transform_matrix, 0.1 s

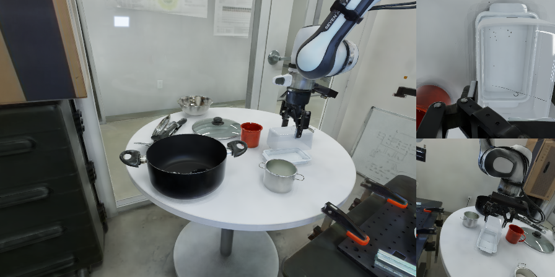R 470 -98 110, -2 1 -100, -93 37 2, 78. Camera 39 552 446, 74 -50 -45, -56 -83 2
matrix: -0.368 -0.930 -0.016 0.470 -0.930 0.368 0.011 -0.098 -0.004 0.019 -1.000 0.110; gripper: 0.078

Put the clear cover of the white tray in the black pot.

matrix: -0.370 -0.929 0.005 0.469 -0.929 0.370 -0.006 -0.099 0.003 -0.006 -1.000 0.119; gripper: 0.067
